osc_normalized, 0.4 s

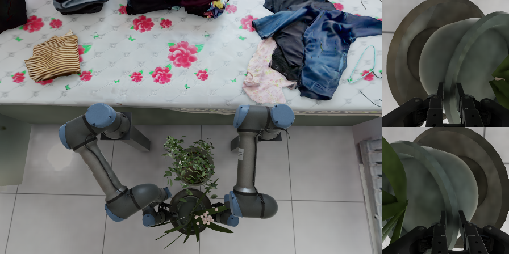R -545 -112 -538, 0 53 -85, 1 -85 -53, 20. L -545 107 -537, 1 -54 -84, -1 -84 54, 20. Camera -276 8 1126, 24 -1 -97, 0 -100 1

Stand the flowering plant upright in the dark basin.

[-0.003, 0.003, -0.067, 0.000, 0.000, 0.000, 1.00, 0.003, 0.003, -0.066, 0.000, 0.000, 0.000, 0.99]
